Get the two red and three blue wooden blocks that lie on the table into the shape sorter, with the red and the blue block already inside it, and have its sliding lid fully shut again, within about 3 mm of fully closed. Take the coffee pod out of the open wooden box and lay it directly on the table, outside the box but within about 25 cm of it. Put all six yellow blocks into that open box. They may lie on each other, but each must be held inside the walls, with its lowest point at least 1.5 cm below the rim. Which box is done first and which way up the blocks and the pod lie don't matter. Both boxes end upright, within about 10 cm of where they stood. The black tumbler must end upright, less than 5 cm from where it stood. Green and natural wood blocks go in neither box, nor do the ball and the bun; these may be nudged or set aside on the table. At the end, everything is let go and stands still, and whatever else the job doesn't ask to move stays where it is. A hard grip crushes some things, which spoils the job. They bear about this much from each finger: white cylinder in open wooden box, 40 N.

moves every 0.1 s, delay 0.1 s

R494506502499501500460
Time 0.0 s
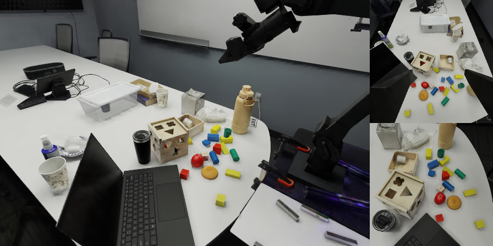C533 R536544414440566545560500580085

R488513504497501500460
R478525507495502499460
R471533510494503499460
R465539511492504500472
R465541512492505500485
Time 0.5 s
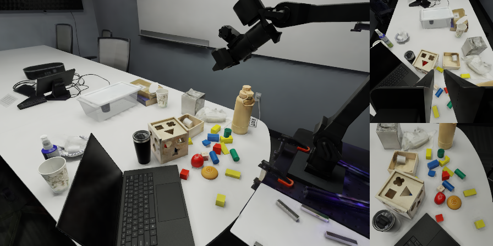C533 R526555416442570542562505578008

R464542512492505499500
R463541512492504499500
R463540513492504499500
R463540512492505499500
R462540512492505499500
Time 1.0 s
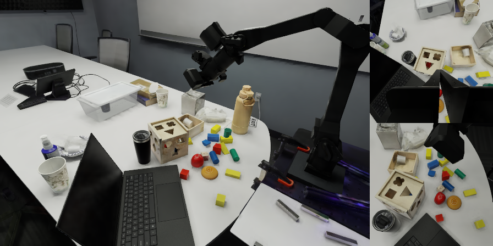C533 R508576422447577536569514571000

R462540512492505499500
R463540513493505499500
R463540512493505499500
R463540511493505499500
R463540512492505499500
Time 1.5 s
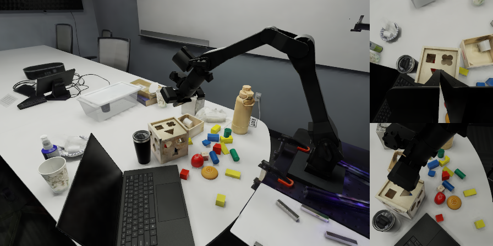C533 R490597428452582530575521563000

R464538512493505499500
R466535512494504499500
R475526508495503499500
R484517506496502499500
R493508503
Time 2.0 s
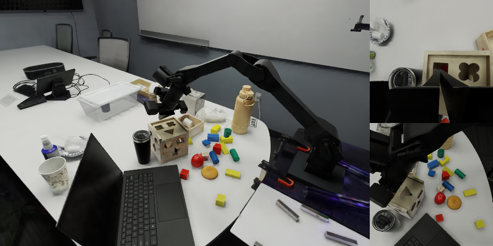C533 R475615432456587524580525555000

R498502501
hold
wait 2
R499509501
R499519501
R499525501
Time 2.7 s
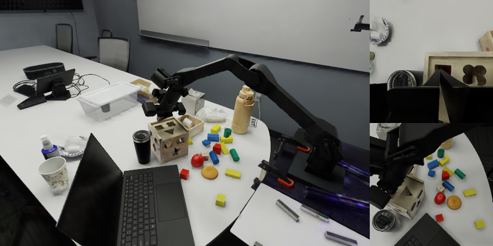C533 R473618432457587524580525554000

R500525501
R504515493
R508505485
R513501477
R515500472
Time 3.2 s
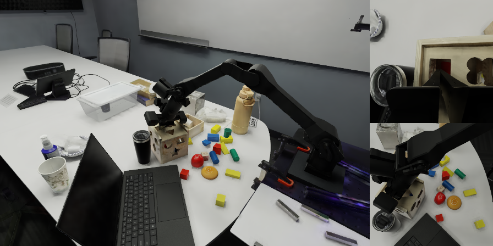C533 R476625428457587523580526554000

R514502475
R511501482
R505492494
R500484501
R496484522
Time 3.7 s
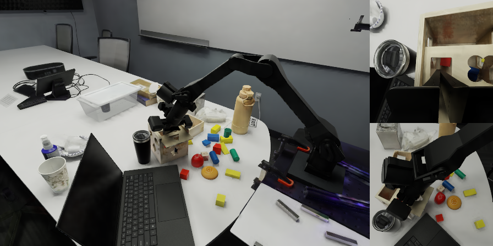C533 R481624420457587523580525554000

R495490538
R495498545
R495504543
R496511525
R499515509
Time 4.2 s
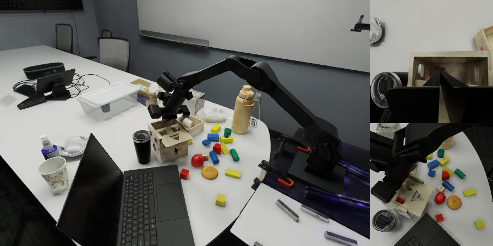C533 R478622437457587524581526553000

R504512491
R509506483
R515502476
R516500472
R514501476
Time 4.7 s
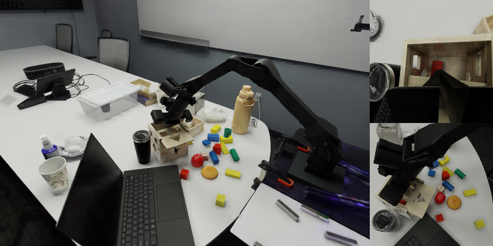C533 R482626431457587523580526554000

R511501482
R506501491
R503501497
hold
hold
